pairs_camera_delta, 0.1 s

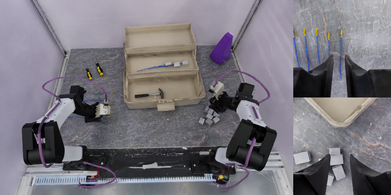R 339 30 961, -49 -16 86, 65 -72 24, 36. L -240 107 967, 60 32 74, 3 91 -42, 18. Camera 943, -2 -50 -86

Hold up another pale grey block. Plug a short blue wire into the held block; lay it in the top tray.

R: position x=-7 y=+2 z=+5 rotation rx=-0.6 ry=-3.5 rz=+0.2 grip=+1 | L: rotation rx=-0.2 ry=+0.0 rz=+0.0 grip=-1
